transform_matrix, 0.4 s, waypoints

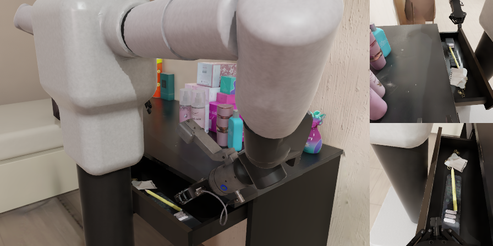R 96 -169 20, -11 79 -61, 99 14 1, 0. L 273 275 107, -3 -74 -67, -100 4 0, 43. Camera -311 -697 411, 60 74 -30, 78 -63 0
right matrix: -0.099 0.990 -0.105 0.096 0.600 0.144 0.787 -0.169 0.794 0.015 -0.607 0.020; gripper: 0.000
left matrix: -0.023 -0.999 -0.029 0.273 -0.667 0.037 -0.744 0.275 0.745 0.002 -0.667 0.107; gripper: 0.043

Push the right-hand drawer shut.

right matrix: -0.009 1.000 -0.009 0.042 0.570 0.012 0.822 -0.239 0.822 0.002 -0.570 0.002
left matrix: -0.023 -0.999 -0.030 0.273 -0.666 0.038 -0.745 0.275 0.745 0.003 -0.667 0.107; gripper: 0.044
